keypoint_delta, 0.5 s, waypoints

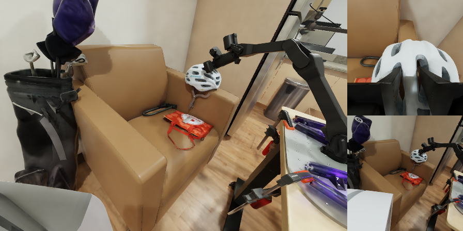R 234 225 852, -52 60 61, 69 -13 71, 30. Camera 343, 8 58 81, 99 -14 0

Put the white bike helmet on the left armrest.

R499501499521496521479504478
